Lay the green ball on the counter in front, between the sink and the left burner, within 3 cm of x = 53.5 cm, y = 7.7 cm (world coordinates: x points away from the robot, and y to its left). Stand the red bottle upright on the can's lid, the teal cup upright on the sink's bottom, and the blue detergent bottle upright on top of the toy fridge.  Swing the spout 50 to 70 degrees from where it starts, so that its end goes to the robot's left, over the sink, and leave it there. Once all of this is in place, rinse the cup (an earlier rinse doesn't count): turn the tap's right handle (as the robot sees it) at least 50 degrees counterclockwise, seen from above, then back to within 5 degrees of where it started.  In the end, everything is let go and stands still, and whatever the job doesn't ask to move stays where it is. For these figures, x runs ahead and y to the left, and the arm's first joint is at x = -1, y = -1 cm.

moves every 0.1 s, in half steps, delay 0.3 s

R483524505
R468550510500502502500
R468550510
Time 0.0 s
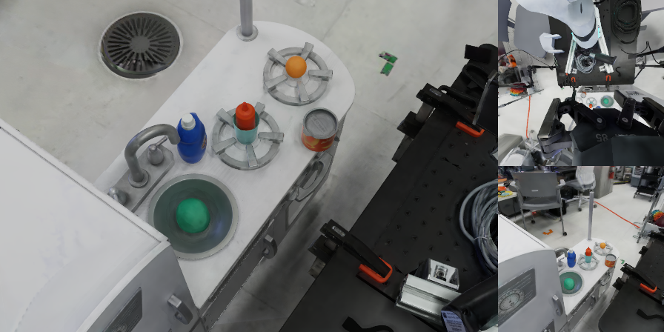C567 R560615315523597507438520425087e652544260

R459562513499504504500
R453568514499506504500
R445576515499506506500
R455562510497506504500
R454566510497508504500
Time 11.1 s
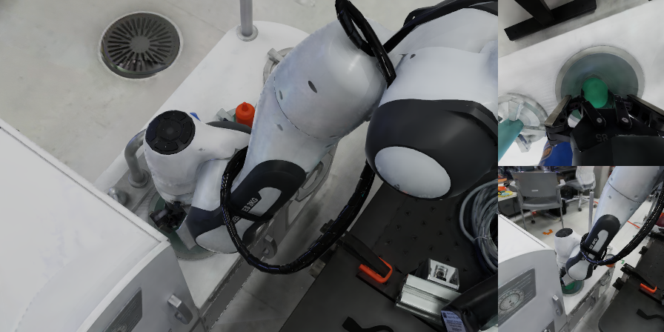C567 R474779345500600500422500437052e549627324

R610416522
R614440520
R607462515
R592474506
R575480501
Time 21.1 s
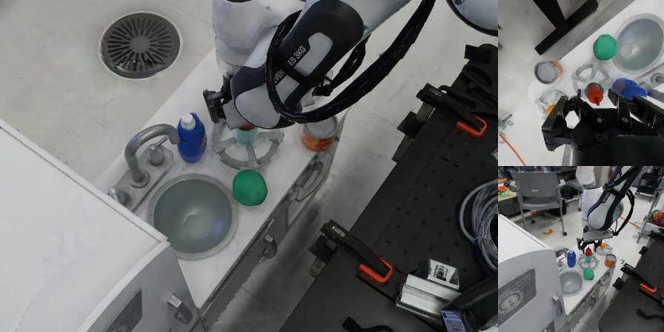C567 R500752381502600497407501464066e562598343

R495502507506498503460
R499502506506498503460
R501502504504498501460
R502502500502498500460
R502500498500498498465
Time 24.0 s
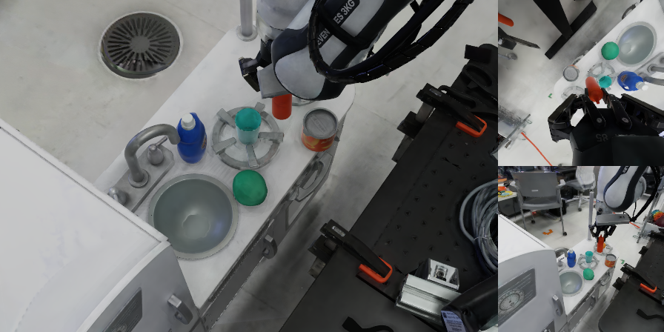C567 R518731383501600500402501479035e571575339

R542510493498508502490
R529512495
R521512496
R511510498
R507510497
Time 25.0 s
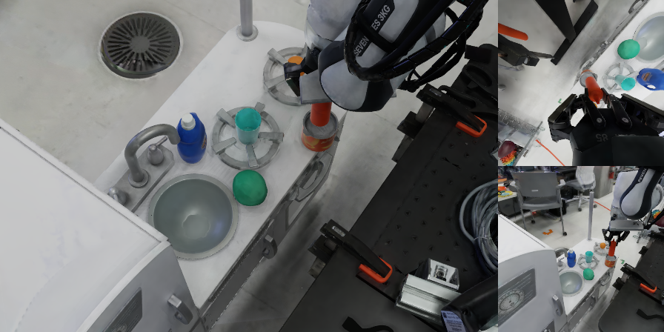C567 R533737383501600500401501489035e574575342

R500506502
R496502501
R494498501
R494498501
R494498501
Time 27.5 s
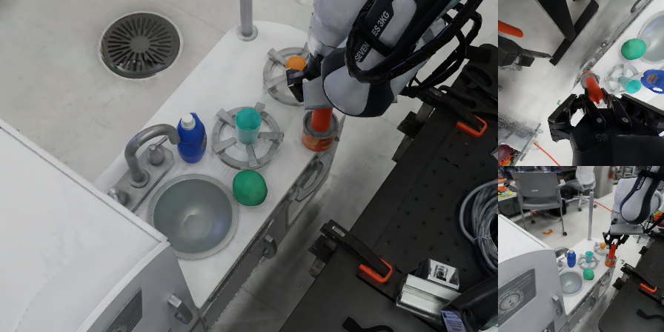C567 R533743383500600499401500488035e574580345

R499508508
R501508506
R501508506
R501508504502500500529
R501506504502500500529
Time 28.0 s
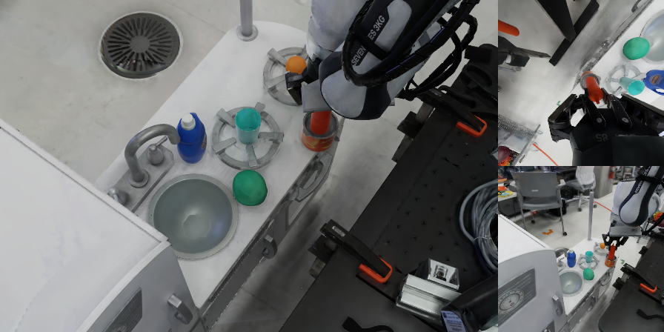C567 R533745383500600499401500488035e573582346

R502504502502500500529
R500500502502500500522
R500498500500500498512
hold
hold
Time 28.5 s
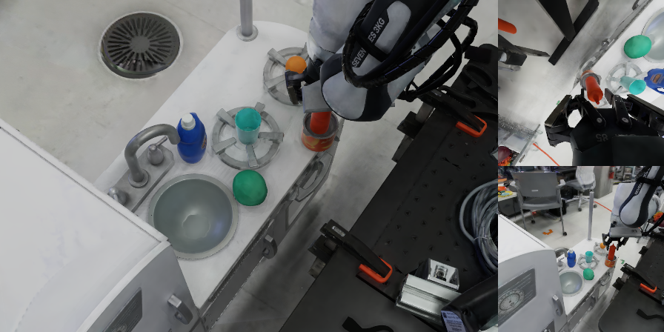C567 R533746384500600500401500489056e573583346

hold
hold
hold
hold
hold
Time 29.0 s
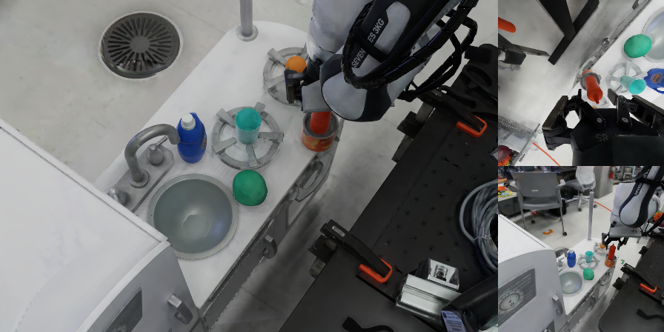C567 R533746384500600500401500488064e572583346

hold
R505480497
R507460493
R508432491
R511408486
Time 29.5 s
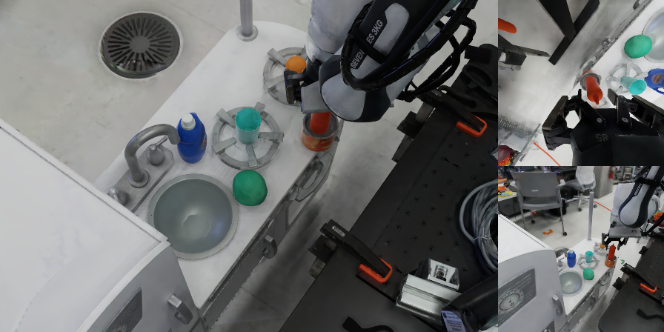C567 R533746384500600500401500489064e572582345

R513398484
R514398480
R498426477498488502508
R482454476498478502508
R461478477498462502506
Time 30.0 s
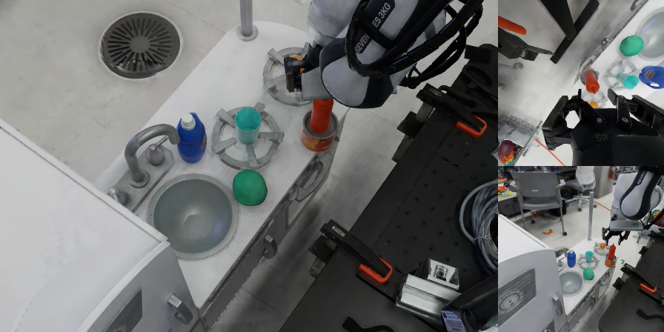C567 R533735385501600501401501489064e574575343

R449494481498450502500
R437500487498444502500
R430504494498440502500
R425510499498440502500
R423514500498438502500
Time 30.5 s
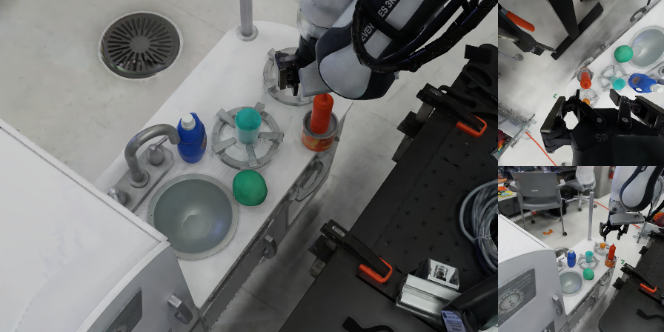C567 R527729382501600501405501469072e575571340

R425522501498438502500
R427526501498438502500
R426542503498444502500
R424554503497450504500
R431570502497464504500
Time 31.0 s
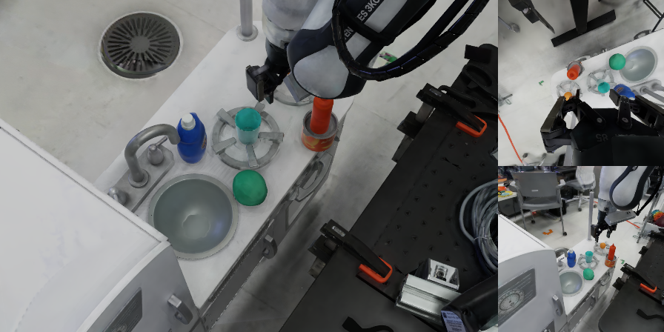C567 R515729382501600501422502437072e573575341

R441580502497478504500
R451578501497488504500
R459570503497492504500
R464558506498492502500
R472540507500494502500
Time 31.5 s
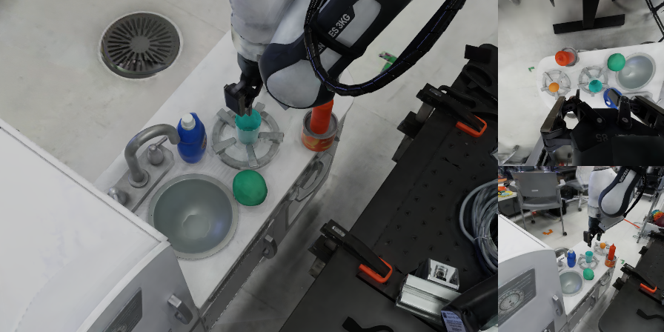C567 R505738381501600501435501424072e569584343

R477534506500494502500
R479528504
R483528505
R485528503
R485528503
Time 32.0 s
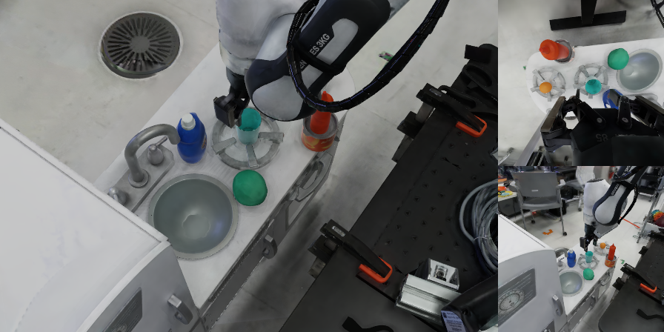C567 R501746381501600500436501423072e566593344

R487528504
R487524504
R489518504
R491514505
R491510503
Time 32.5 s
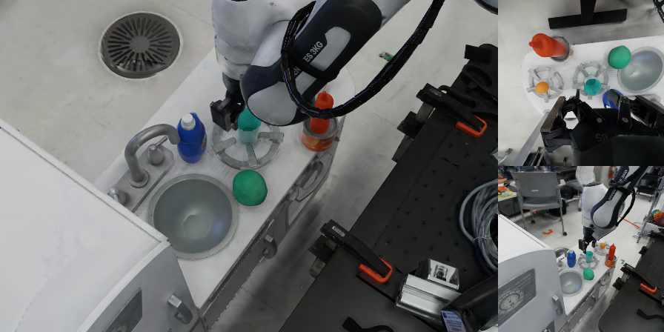C567 R500749381501600500436501423072e565596344

R493508503
R493508503
R493508503
R496506501
R496506501
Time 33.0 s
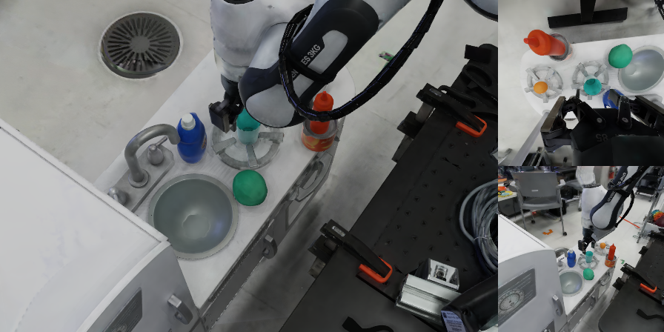C567 R499750382501600500436501423072e564597344

hold
hold
hold
hold
hold
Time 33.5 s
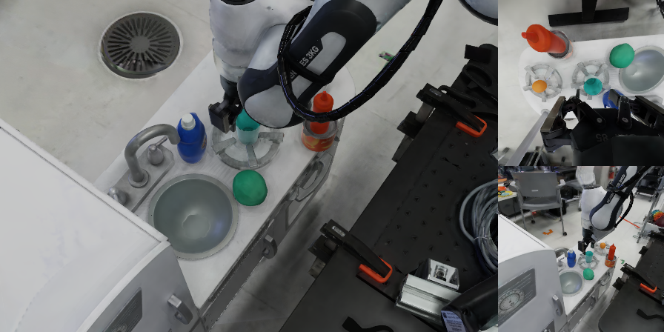C567 R499751382501600501438501421072e564598345

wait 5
R507514495
R514530492
R514538492
R511542496
R506540501
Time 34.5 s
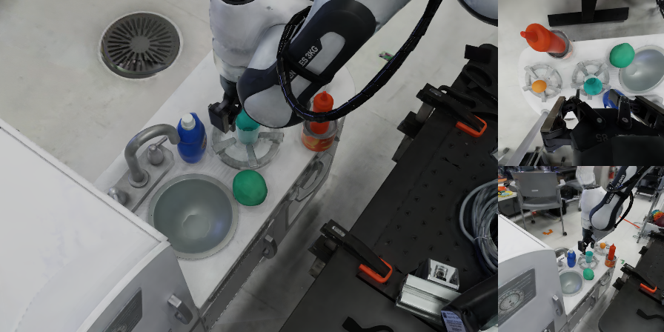C567 R499752382501600500438501422072e564600345

R499536506
R497526508
R494516509
R496510509
R496504509
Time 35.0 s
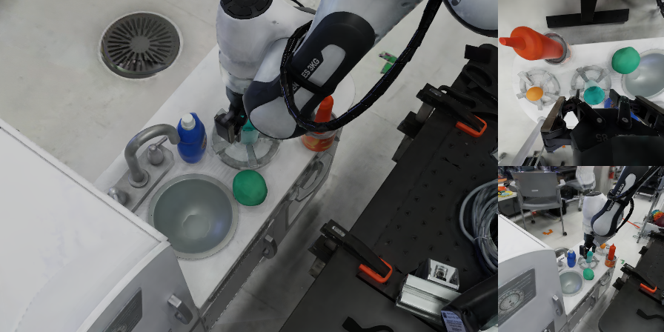C567 R501758380501600499438500422072e564603345

R497504508502500502460
R497504506502500502460
R499504504502500500460
R500504502502500500460
R500502502500500500460
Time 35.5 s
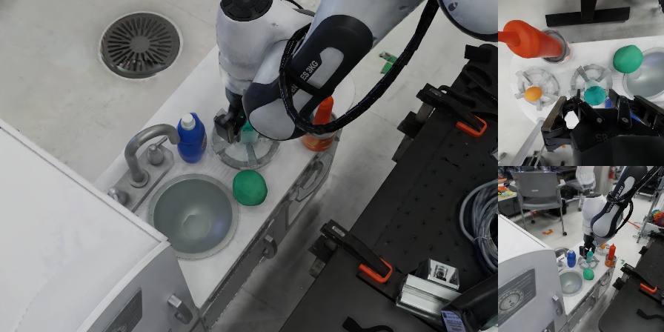C567 R501759381500600499438500422058e563605345

R500502500500500500460
R502502500500500500460
hold
hold
hold
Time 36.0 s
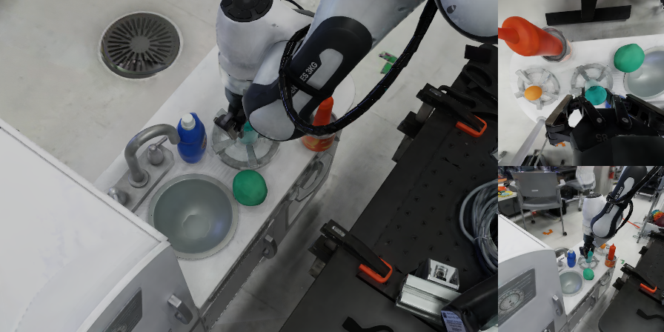C567 R500759381500600500438500422049e563604345

hold
R505480497
R509460494
R514438490
R521416483
R507420463498502498490
R492434444498506498490
R474452420498508498490
R460466404498512498490
R455472401498512498490
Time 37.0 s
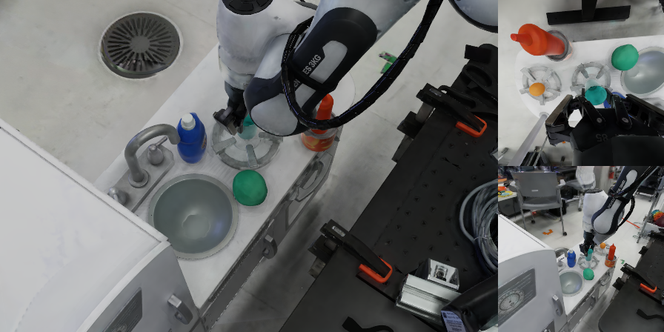C567 R500754381499600501438500421049e563600344

R454474406498514498490
R454472415500514498490
R456472419500514498490
R471474444500512498490
R469480446500512498490
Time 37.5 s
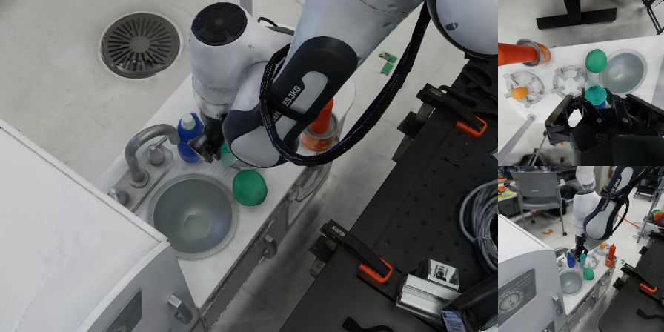C567 R489752363499600499434499425049e557598336

R465486445503512496490
R456492437503514496490
R458520438501512496490
R463548445501510496490
R476556461501508496490
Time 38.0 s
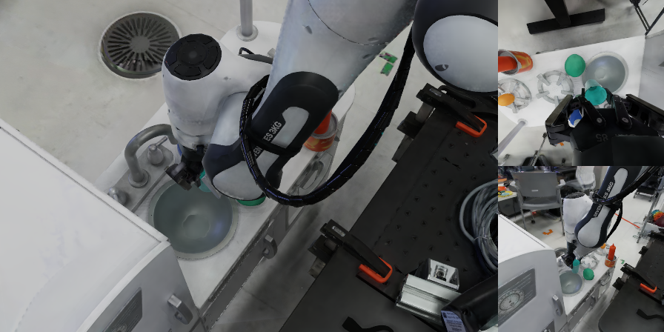C567 R482751353499600500431499428049e552598330

R485566479501506496490
R489562492501506496490
R490556498
R490546500
R490536498
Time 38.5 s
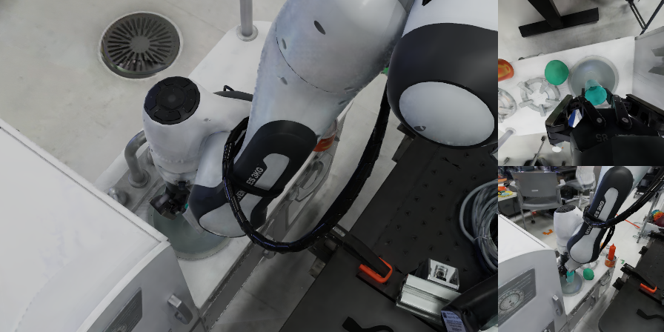C567 R477759343499600500429500429049e548605324

R488526498
R490520498
R490516498
R492514497
R494514497
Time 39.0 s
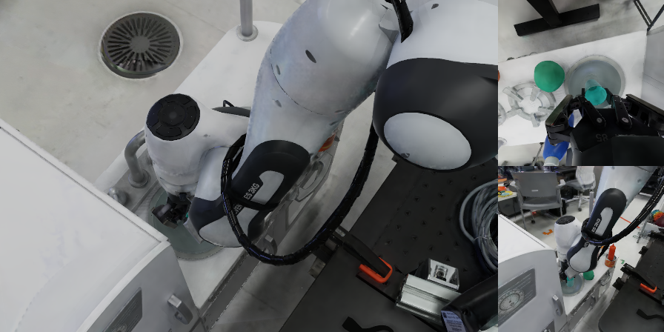C567 R477769343500600500429500430049e547615323

R494514497
R494508497
R496502499
R496496499
R496492499
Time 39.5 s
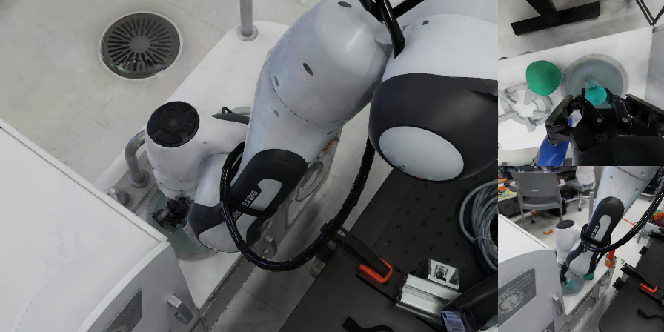C567 R476773342499600500429500430049e547618323

R498492500
R498492498
R500492498
R502494498
R502494498
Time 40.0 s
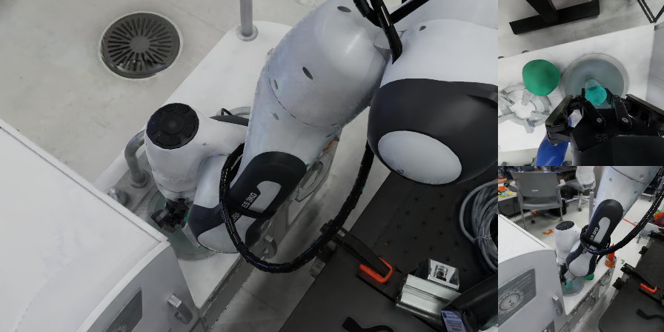C567 R476773343499600500428500430049e547619323

R502494498
R502496498
R502496498
R502496500
R502494500
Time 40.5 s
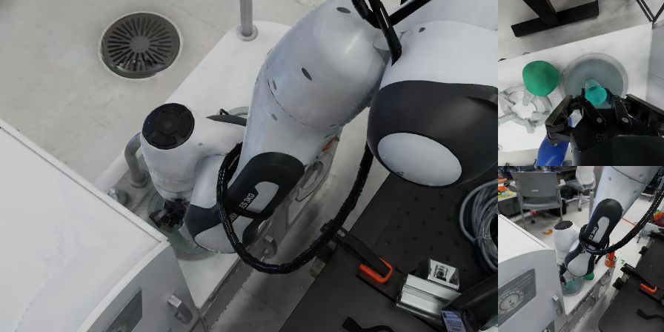C567 R476773342500600500427501431049e547619322

R502496500
R502496498
R502498498
R502498498
R502498498
R502506498
R501516496
R499524496
R496532497
R492538497
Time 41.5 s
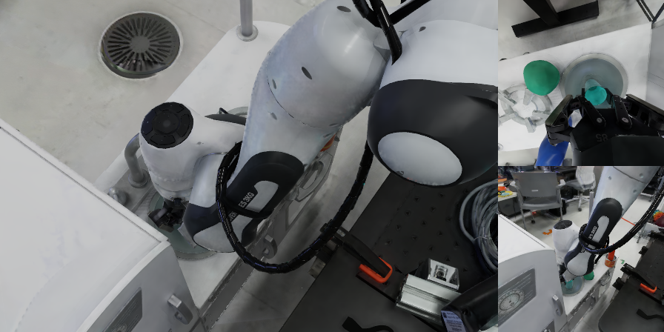C567 R475772343501600500427501431049e547619322

R490542498
R486536500
R486530501
R485524503
R485520503
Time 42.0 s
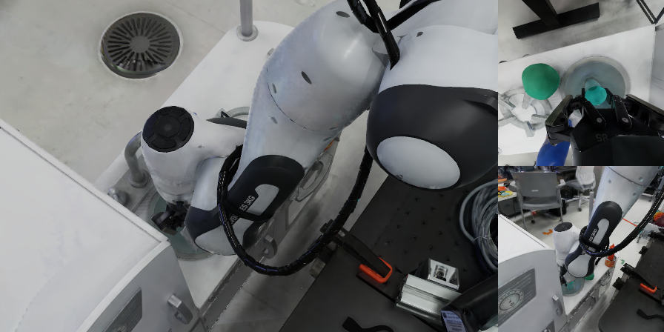C567 R477775342502600500427501431049e547621322

R485518503
R487518502
R490514500499500504521
R494508501500500502521
R496504499500498502521
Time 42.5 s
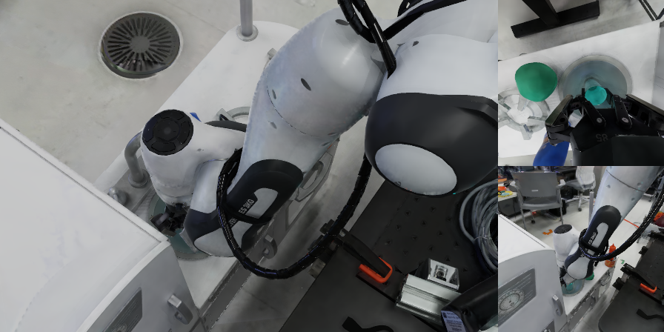C567 R476777342501600500427501431049e547624322

R500506498500498502514
R500502498500498502505
R498496500
R496494501
R496494501
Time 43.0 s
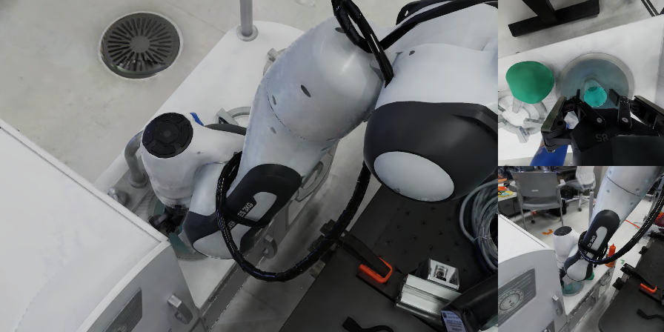C567 R475779342501600500427501431070e547626321

R498494500
R500496500
R502496500
R504496499
R506468499
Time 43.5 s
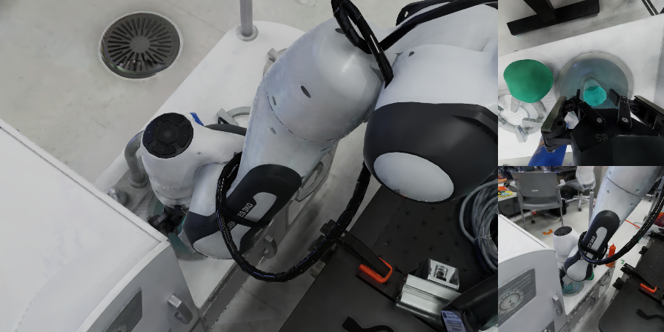C567 R474779342500600501428500431070e547626321

R509438497
R513396498498498498500
R517364497
R521358498499482496500
R527366497499466496500
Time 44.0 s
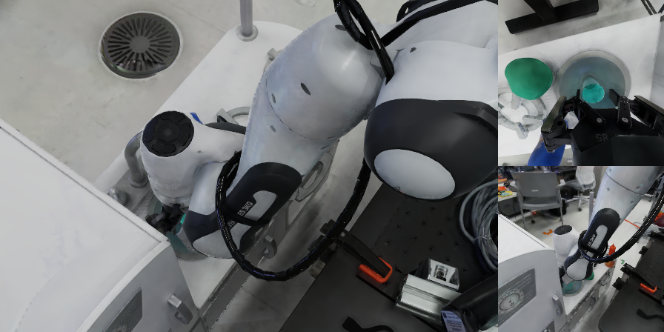C567 R473776342499600501428499431070e547623322

R533380496497454493500
R535392498499448492500
R534398502499446492500
R532398504499446492500
R527402507501444492500
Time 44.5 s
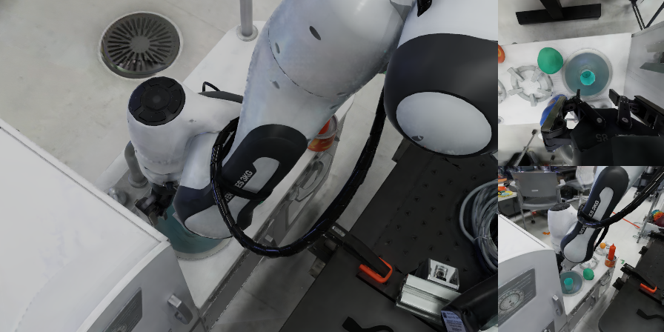C567 R471753343497600500442499419070e548603324

R522404512501444494500
R517412519503444494500
R512420524503444494500
R509432530503444494476
R505442531503444494476
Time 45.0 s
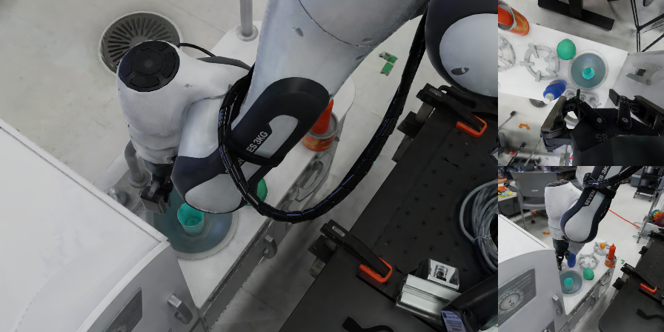C567 R471739344497600499469499405070e552591327

R500452536503444494479
R493460541503444494489
R485468548505446495500
R478472553505446495500
R471482558505446497500
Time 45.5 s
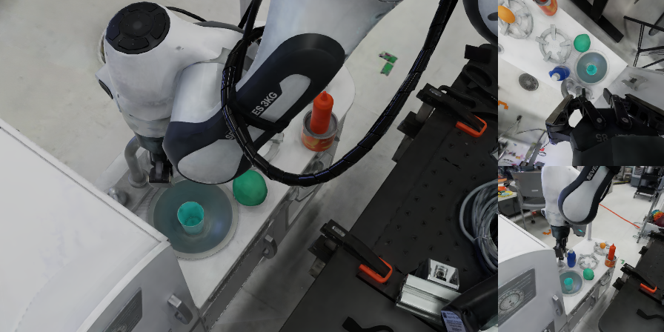C567 R470728348498600498503499400046e557586331

R467490561505446497500
R465508561503452496500
R468520555503462496500
R471528550502470498500
R477526539502480498500
